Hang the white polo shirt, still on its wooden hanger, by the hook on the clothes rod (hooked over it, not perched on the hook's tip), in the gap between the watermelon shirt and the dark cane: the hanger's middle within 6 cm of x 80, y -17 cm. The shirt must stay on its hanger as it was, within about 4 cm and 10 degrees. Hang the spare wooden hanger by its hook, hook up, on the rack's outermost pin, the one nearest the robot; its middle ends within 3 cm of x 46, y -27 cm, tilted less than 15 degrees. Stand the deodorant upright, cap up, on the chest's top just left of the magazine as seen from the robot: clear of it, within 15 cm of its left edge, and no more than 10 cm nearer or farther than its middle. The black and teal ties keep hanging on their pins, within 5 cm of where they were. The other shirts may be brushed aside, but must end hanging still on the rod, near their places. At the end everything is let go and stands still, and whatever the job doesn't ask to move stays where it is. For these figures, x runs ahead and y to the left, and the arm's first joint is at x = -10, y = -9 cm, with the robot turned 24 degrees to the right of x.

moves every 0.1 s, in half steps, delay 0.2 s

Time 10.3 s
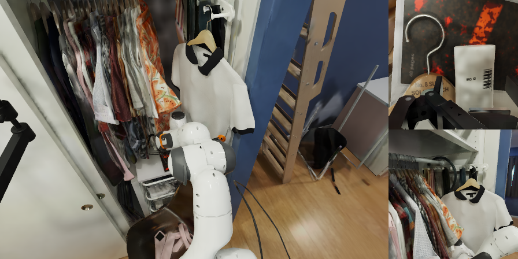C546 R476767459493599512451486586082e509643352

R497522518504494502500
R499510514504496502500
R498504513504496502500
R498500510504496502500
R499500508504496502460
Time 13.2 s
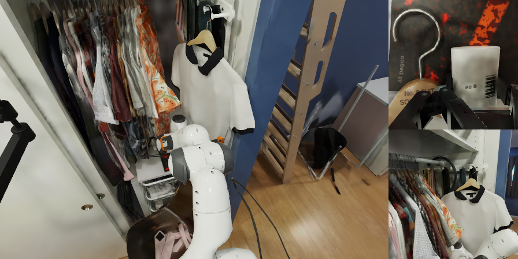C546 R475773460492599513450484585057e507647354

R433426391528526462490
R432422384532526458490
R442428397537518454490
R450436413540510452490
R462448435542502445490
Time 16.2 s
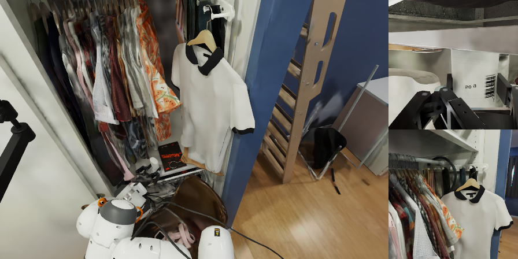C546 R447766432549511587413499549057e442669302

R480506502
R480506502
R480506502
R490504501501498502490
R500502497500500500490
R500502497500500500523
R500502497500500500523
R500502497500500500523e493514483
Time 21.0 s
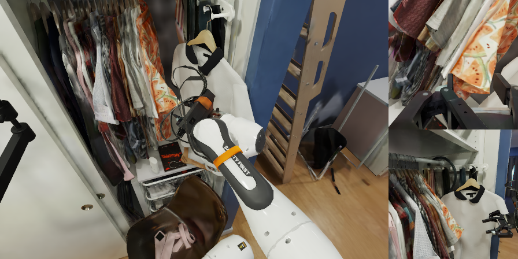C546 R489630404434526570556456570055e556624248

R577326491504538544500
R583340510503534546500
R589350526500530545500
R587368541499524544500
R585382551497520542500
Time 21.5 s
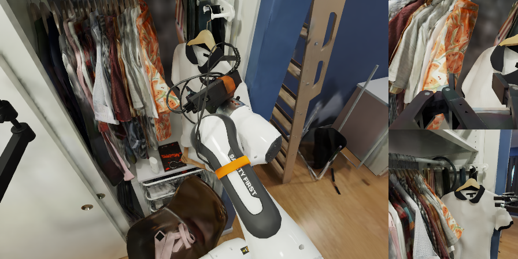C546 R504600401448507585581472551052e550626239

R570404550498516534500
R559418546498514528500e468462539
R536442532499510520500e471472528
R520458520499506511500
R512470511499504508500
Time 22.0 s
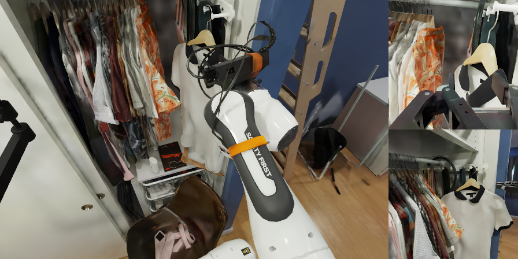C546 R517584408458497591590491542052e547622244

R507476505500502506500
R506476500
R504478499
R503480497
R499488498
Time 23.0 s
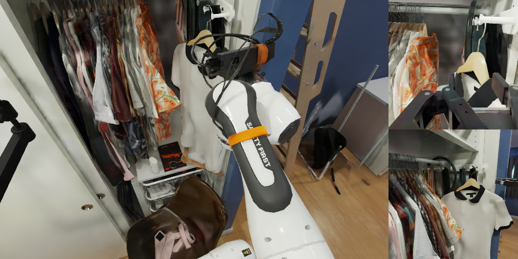C546 R519579410460495592592495540052e544619246

hold
R501504510
R503506521
R507512544497498500500
R510516563
R509520583496496498500
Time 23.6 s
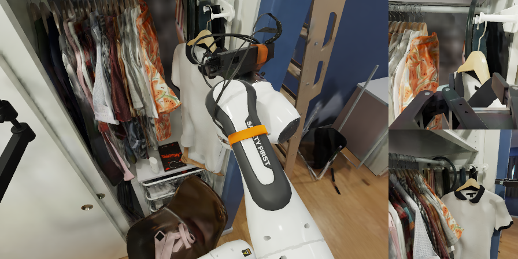C546 R519580411460496592592496540052e544619247

R507520593496496495500
R502518594496496495500
R500516591
R493512583
R488508574
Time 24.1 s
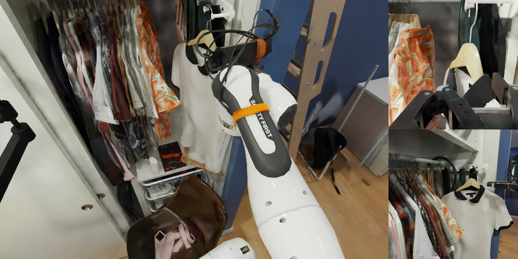C546 R521585424459500591591499541052e545614257

R486506566
R486504557
R488502547
R492502539
R497500527
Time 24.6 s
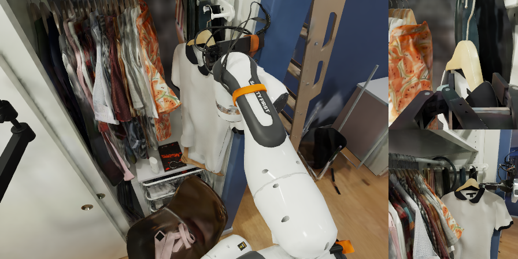C546 R519587436457501590590499543052e545611268

R499500517e496496517
R501498510e498498510
R502500506
R502500506502502496460
R502502506502502496460
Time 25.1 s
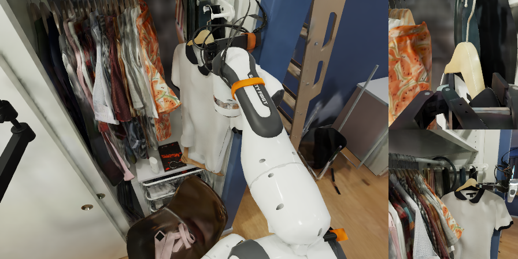C546 R518587439457501590590499543052e544610272

R501502504502502496460
R503502503500502497460
R501502502502502499469
R501502502500500500479
R498500501500500500487
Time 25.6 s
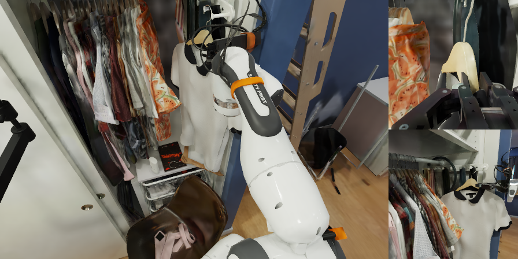C546 R518587440458501591591497542017e543610272

R500500500498500501490
R500500500498500501491
R500500500498500501491
hold
hold
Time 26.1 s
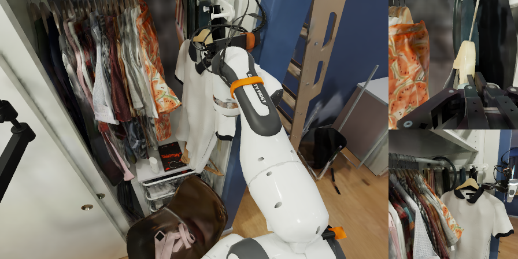C546 R518587440458501591591496542009e543610273

R499496498
R499490498
R492486497
R483480493502502499491
R467476489
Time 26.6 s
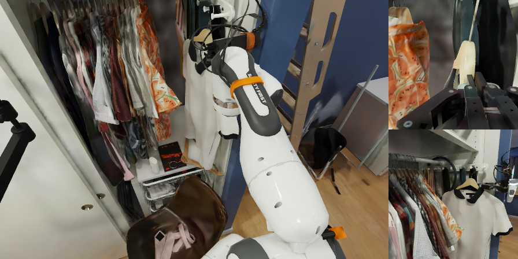C546 R518587440458501591591497542009e543610273

R451472484505504496491
R436468482505506496491
R428464481505506496491
R419458489505506496491
R421452500503506495491
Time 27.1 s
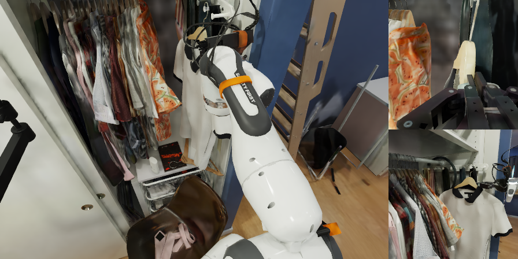C546 R512585439460500592592496540009e541609273

R429444525503506495491
R437438547505506496491
R444440576503508497491
R448442599503508497491
R450446619505510496491
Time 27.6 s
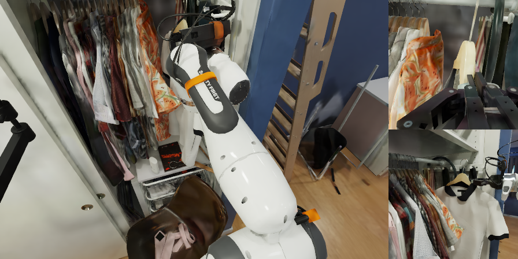C546 R496579441461500592592494539009e533607278

R450450631505508496491
R450454637506508498491
R451454639506508498491
R456456632506506498491
R459458626506504498491
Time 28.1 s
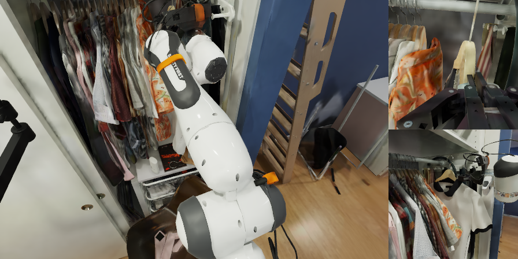C546 R485574459465500594593492535009e520607296

R466462610504504499491
R472462596
R481464575
R488466559
R499470538
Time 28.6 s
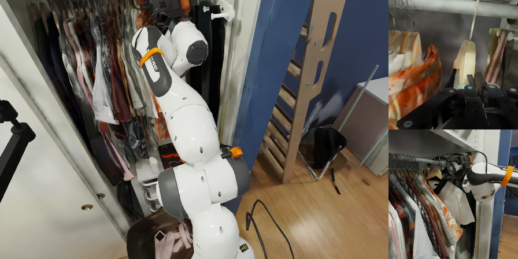C546 R476572479467500595594490532009e508613315

R507472523
R513476512
R515478505
R517480504
R517484504
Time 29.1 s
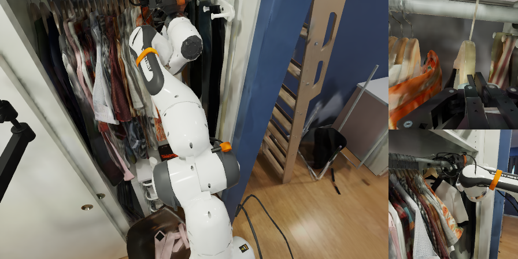C546 R473570484468498595594490532009e504617323

R514488504
R508494503
hold
hold
R497502500
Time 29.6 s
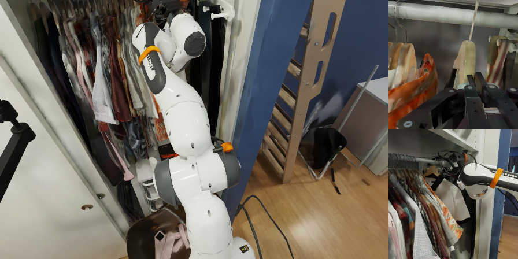C546 R475568485468498595594490532009e505617324

hold
hold
hold
hold
hold
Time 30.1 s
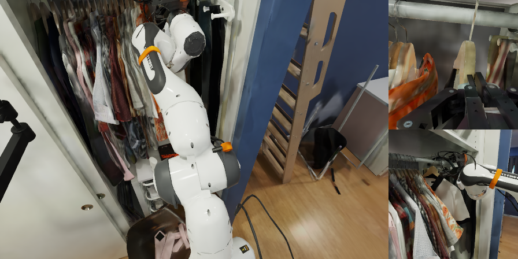C546 R475568485468499595594490532009e504618324

hold
hold
hold
hold
hold
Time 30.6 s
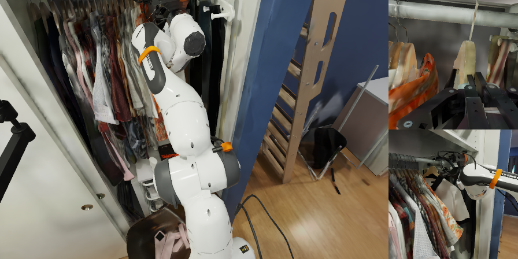C546 R475568485468498595594490532009e504618324

hold
hold
hold
hold
hold
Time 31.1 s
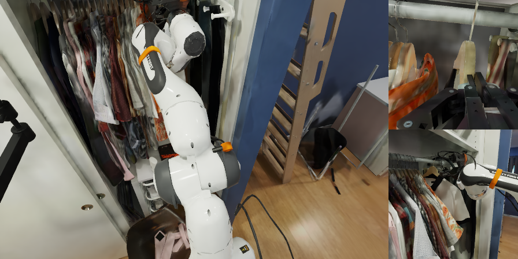C546 R475568485468498595594490532009e504618324

hold
hold
hold
hold
hold
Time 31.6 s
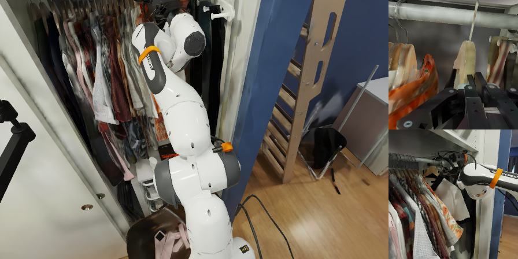C546 R475567485468498595594490532009e504617324

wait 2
R498500507
R495498515
R491496526
R488494537
R484494546
R483496550
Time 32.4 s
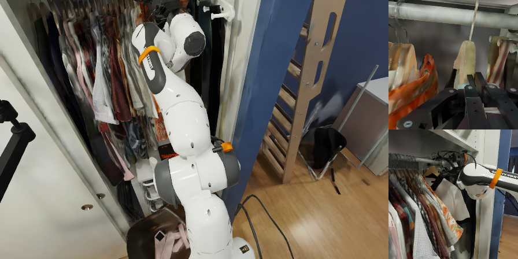C546 R475567485468498595594490532009e504618325

R483500547
R483502544
R483502539
R483504536
R484504533
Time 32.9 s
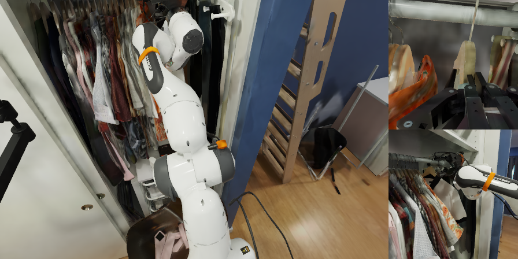C546 R473568491468498595594491532009e502622331

R482508534
R482512531
R484516530
R487522519493500495491
R491524511490500495491
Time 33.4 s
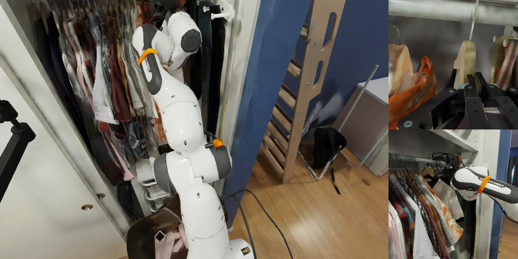C546 R472569494468498595594491532009e501626336

R494522502490500495491
R495520497490500495491
R493518495490500495491
R492516494492500497491
R492510494493500498491
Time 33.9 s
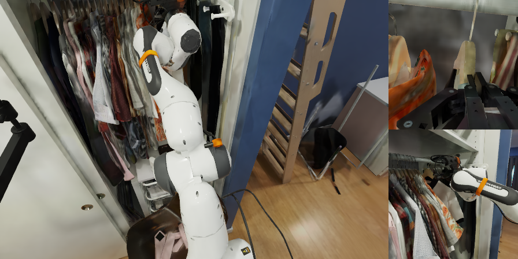C546 R472572496468501595594490532009e501627337

R495508494493500498491
R495508494493500498491
R493508495493500498491
R495506497
R496504498
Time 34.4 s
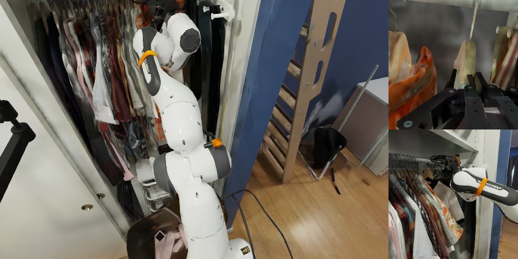C546 R472573496468502595594489532009e501627336

hold
hold
hold
hold
hold
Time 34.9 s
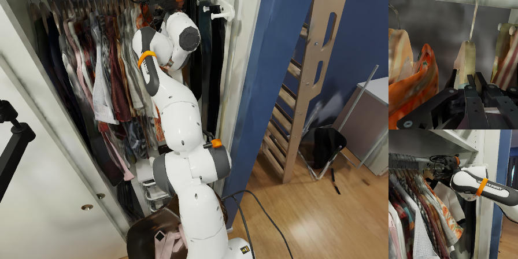C546 R471574495468505595594490532009e501626335

hold
hold
hold
hold
hold
